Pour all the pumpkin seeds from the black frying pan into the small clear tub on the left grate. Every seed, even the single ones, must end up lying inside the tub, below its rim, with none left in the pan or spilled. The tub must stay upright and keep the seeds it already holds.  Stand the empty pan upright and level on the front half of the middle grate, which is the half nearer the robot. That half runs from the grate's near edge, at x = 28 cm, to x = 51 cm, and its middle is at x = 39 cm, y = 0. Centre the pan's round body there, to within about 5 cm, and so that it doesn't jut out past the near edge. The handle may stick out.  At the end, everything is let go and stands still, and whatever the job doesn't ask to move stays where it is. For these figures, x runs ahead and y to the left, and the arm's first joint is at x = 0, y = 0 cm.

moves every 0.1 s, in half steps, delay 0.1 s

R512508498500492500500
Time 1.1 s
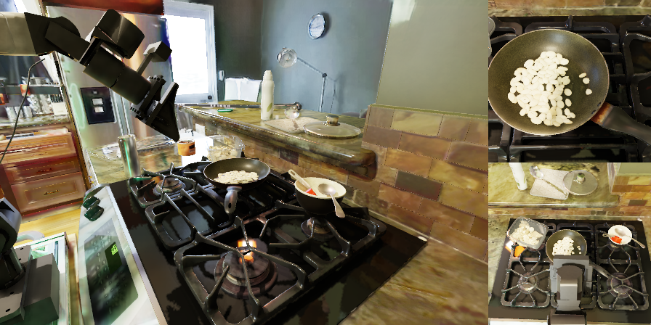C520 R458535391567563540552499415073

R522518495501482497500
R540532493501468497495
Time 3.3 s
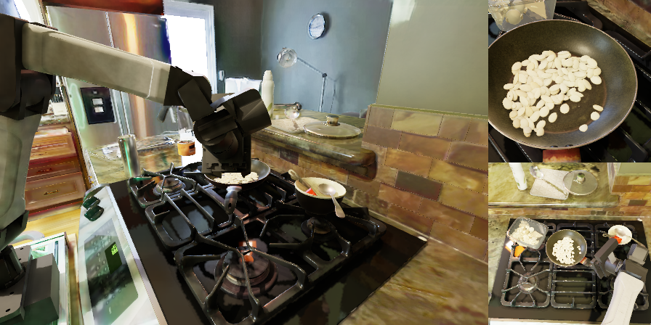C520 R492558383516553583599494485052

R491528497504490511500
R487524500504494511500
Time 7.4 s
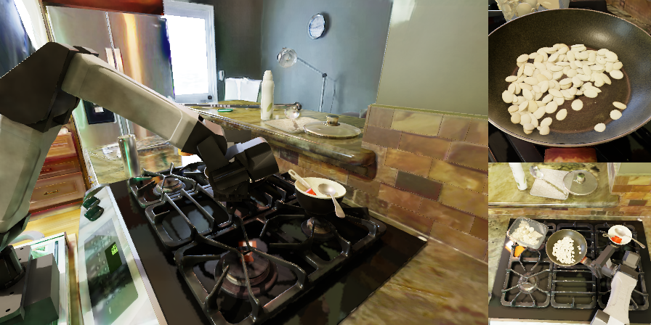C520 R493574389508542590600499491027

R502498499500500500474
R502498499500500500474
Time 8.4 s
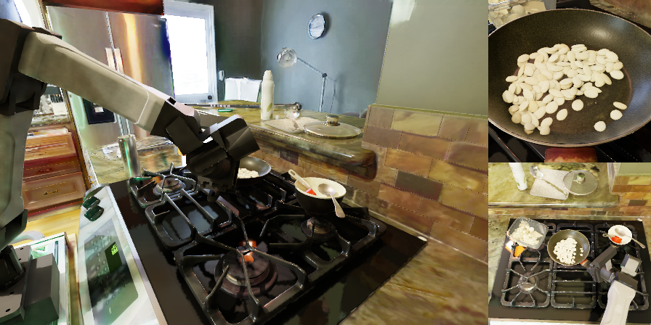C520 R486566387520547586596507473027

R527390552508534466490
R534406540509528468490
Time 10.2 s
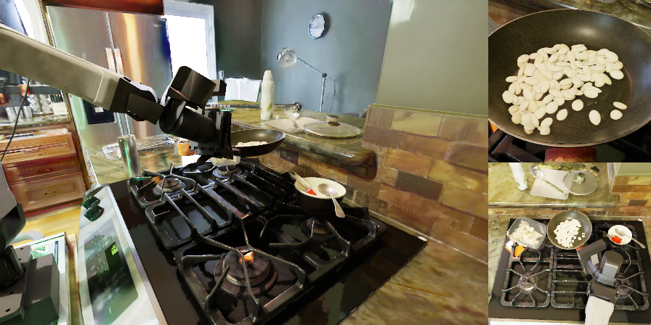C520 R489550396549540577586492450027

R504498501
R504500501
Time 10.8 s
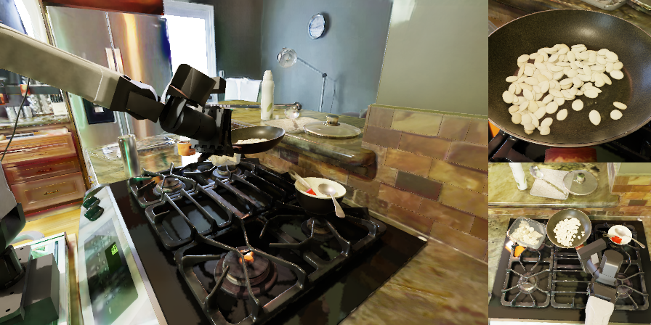C520 R489549397549539578587491451027

R502508499
R502508499
R502506499
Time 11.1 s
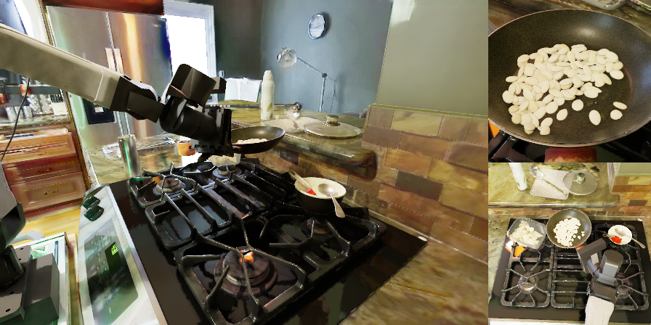C520 R489549397549539578587491451027

R500504500
hold
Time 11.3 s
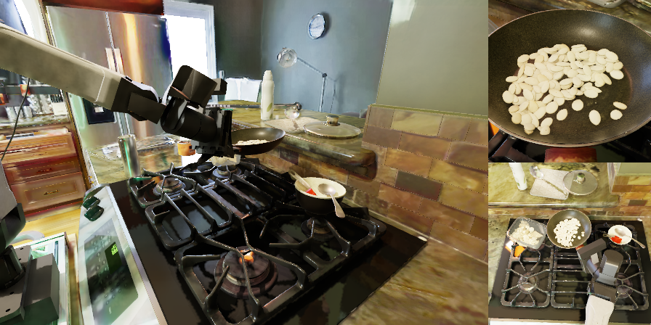C520 R489550397548540578587492451027

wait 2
R498494507496506495490
R497488516492514488490
R491480530487526479490
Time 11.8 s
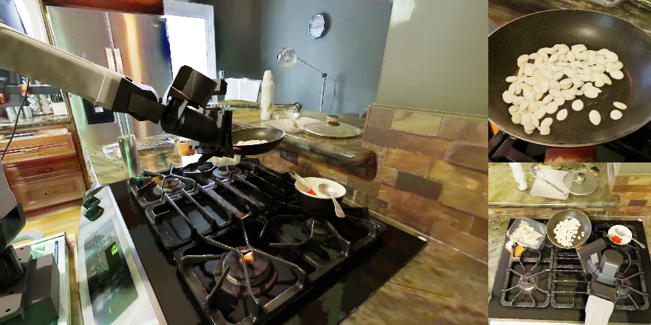C520 R489550398549540578586491450027

R484470537482536470490
R478462536478542463490
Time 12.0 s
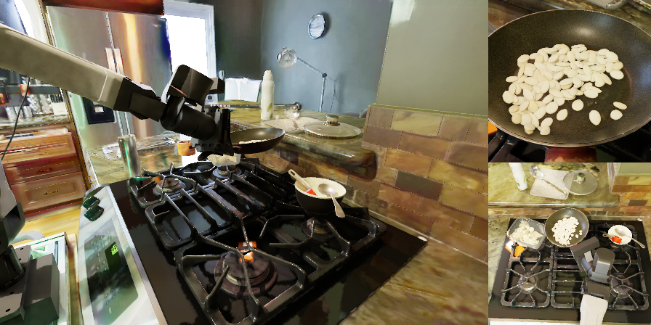C520 R488550402552541575584486448027

R481454531476546459490
R487450525473550456490
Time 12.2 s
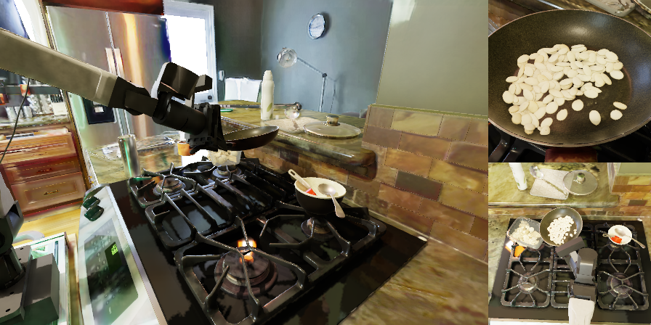C520 R484548409558541570581477446027

R489452518471552455490
R483458514469552455490
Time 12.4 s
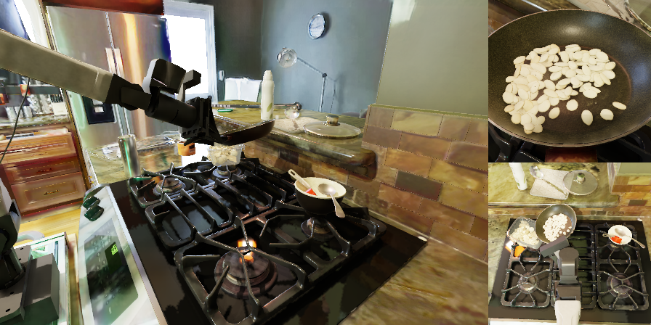C520 R481546416566540564575467443027

R482456514466552454490
R497458497475544462490
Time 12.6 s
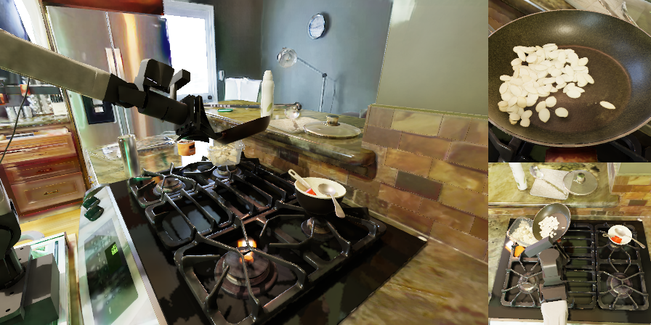C520 R476545421573539557569456442027

R500462500475542462490
R497464509473542460490
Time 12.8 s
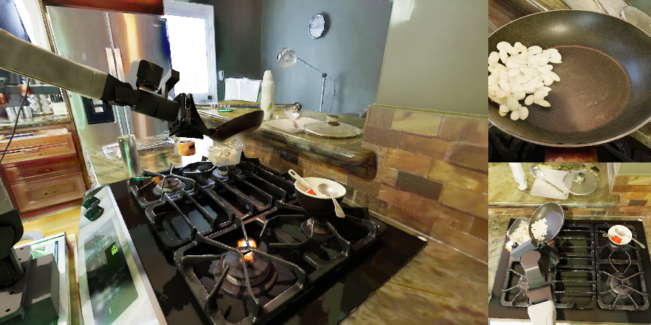C520 R472544426577537551563447443027

R504468499476540466490
R493468504476534464490
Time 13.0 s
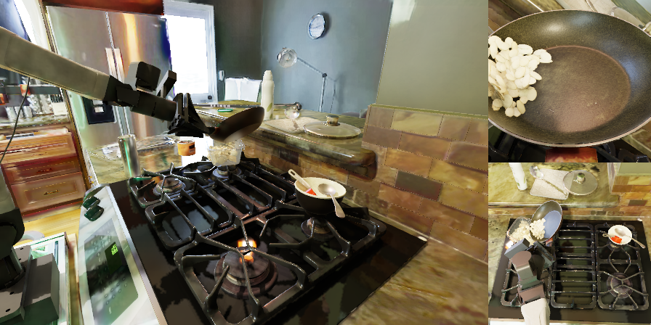C520 R472543428583534544556439444027

R489468504473528462490
R492466501471528461490
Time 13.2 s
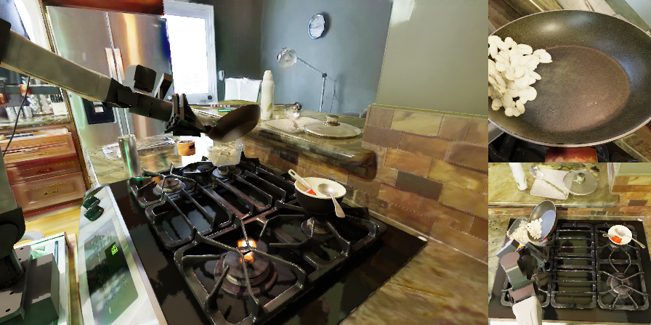C520 R469543432585532541551432447027

R493468498469528462490
R495470491472526465490
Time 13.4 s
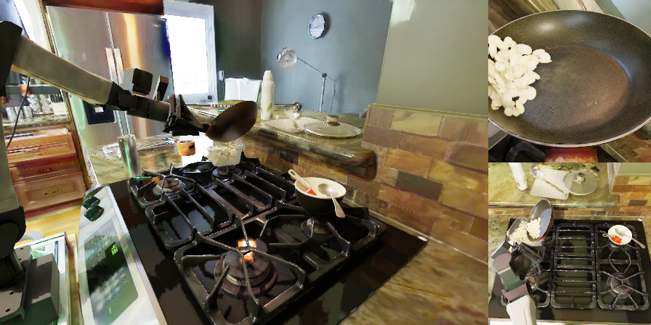C520 R468543435588528538545425451027

R498470482474526466490
R501470477476524470490
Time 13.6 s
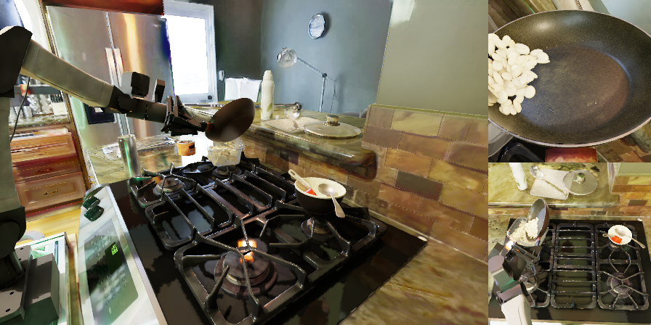C520 R466543438590524536539419456027

R502470474478524471490
R500472475479522473490
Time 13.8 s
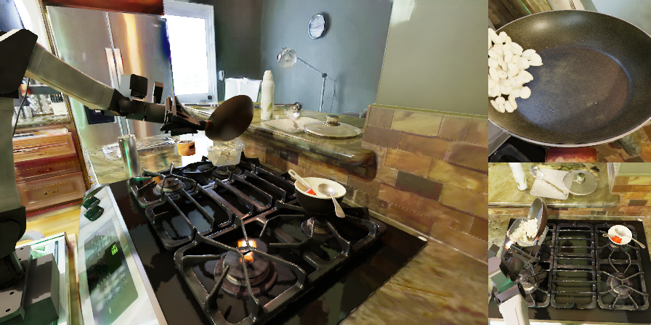C520 R466542439592521534534415460027

R497476478477522476490
R495480478478520478490
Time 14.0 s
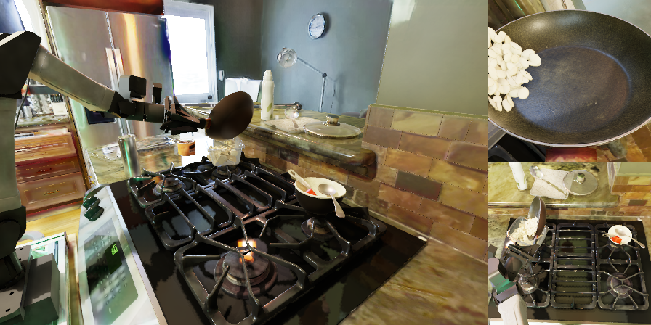C520 R466540439593517533529412463027

R495484478476520478490
R495484478476520478490
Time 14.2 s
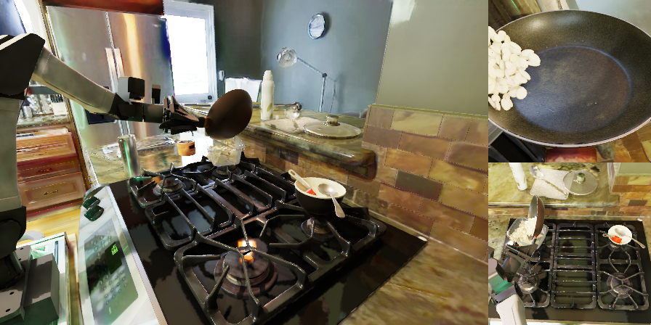C520 R465540440594514531525409467027

R493486479477520480490
R493486479477520480490
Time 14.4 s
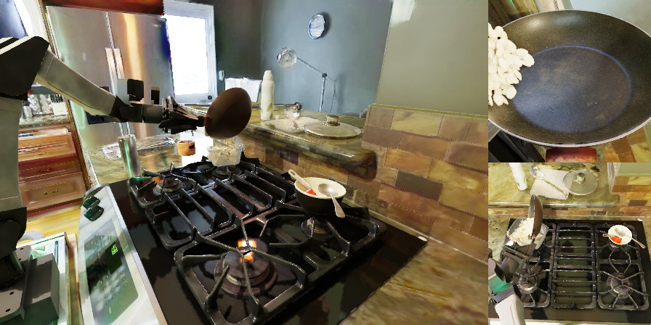C520 R465539441595511531520407471027

R491488480477518480490
R489490480477518480490
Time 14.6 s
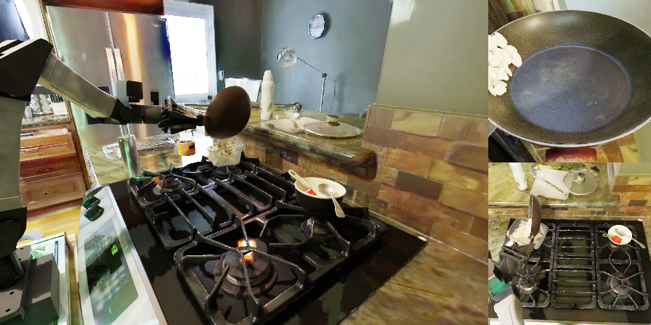C520 R464538442595508530516405475027

R489492480475518481490
R488496483473518481490
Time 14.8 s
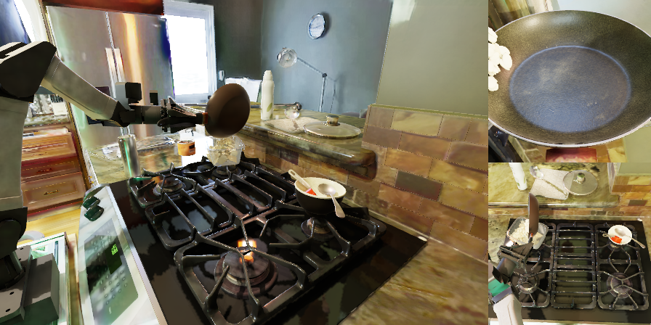C520 R463537442596504529511403478027

R488502483471518482490
R489504480474518485490
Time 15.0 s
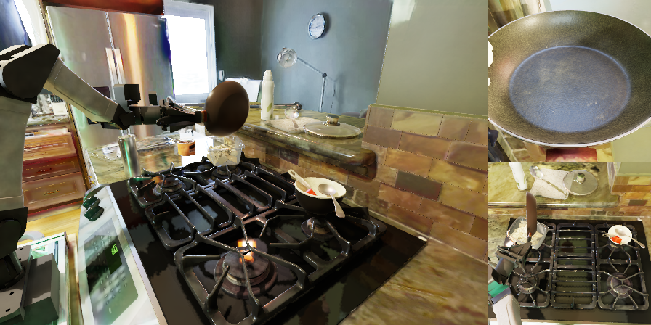C520 R463536443596501528506402481027

R490506482472516486490
R488504483472516486490
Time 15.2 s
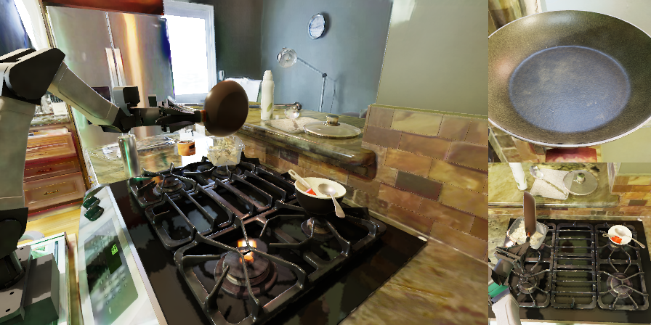C520 R462536444596498527502401485027

R489506485472516486490
R490510482476514491490
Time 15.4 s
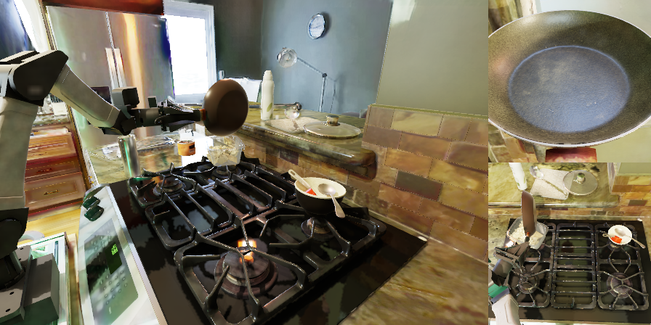C520 R462535444596495526498401489027

R494514481482512495490
R496512480485512499490
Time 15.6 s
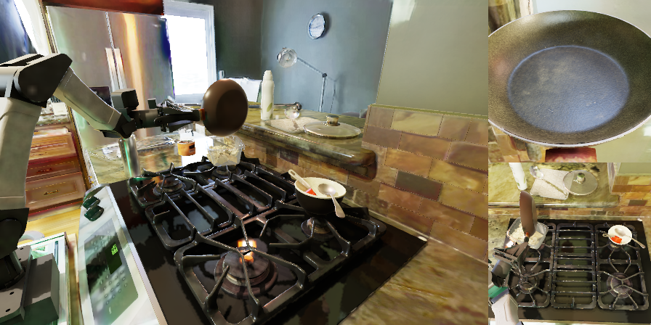C520 R461535445597493525495400492027

R498516480488512502490
R498520480486510502490
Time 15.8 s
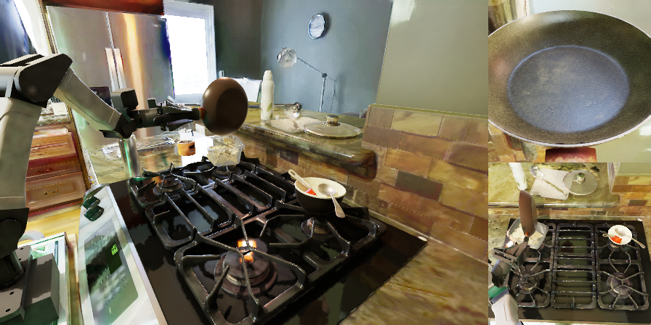C520 R461534444597492525494401492027

R496522482486510502490
R497522484486508502490
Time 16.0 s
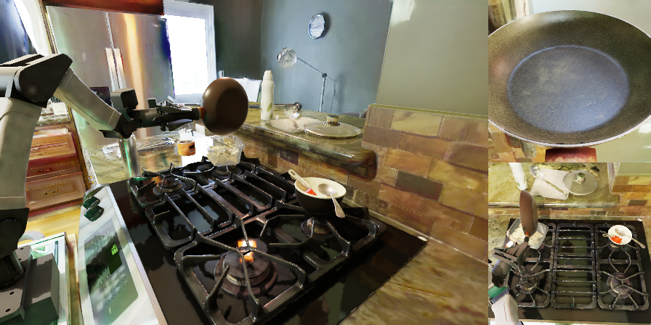C520 R461534444597492523493400493027

R498522488489506504490
R498520492490504503490
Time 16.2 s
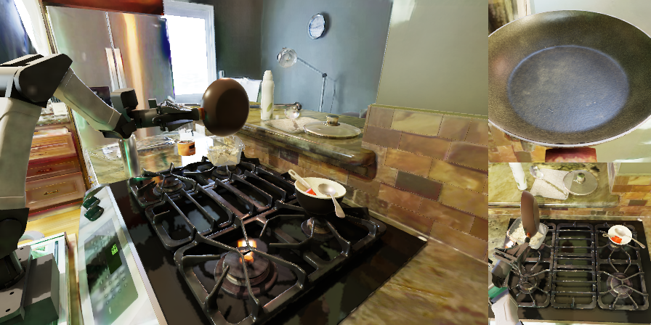C520 R461534443597492521493400495027

R499514498494500502490
R498510501
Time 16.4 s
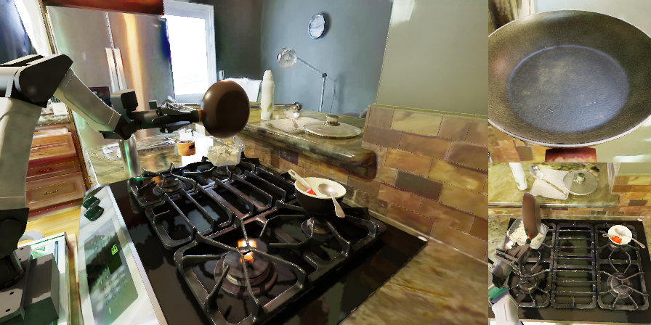C520 R461535442598493520494400496027

R499506503
R499504504
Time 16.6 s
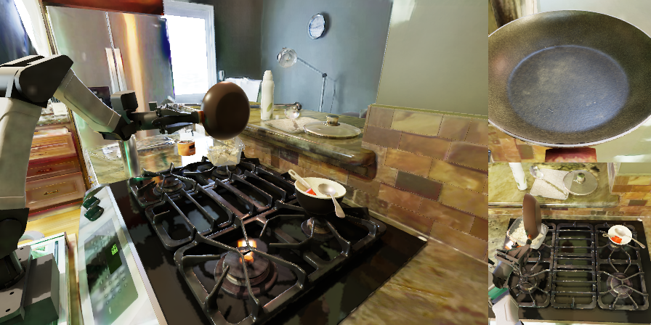C520 R461536441598494520494400497027

R501500504
hold
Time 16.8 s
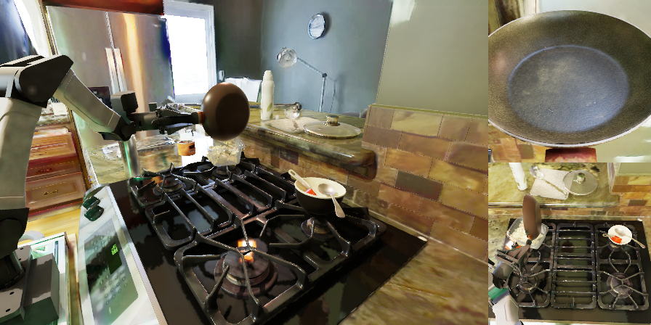C520 R460536442598494520494400498026

hold
hold
